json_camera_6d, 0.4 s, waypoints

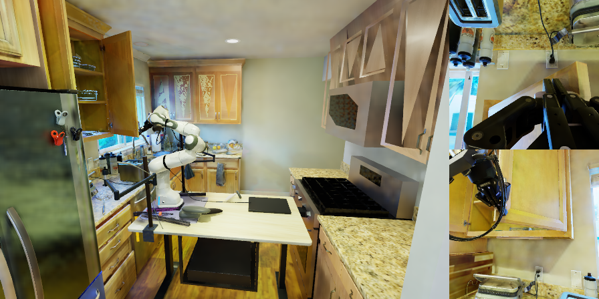R -757 -144 1890, -74 61 28, -19 21 -96, 0. Camera 772, 0 -98 -20
{"arm": {"position": [-0.757, -0.144, 1.890], "rotation": [0.648, 0.761, 0.035, -0.194, 0.209, -0.958], "gripper": 0.000}}

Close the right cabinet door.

{"arm": {"position": [-0.787, -0.133, 1.841], "rotation": [0.622, 0.783, -0.005, -0.257, 0.198, -0.946], "gripper": 0.000}}
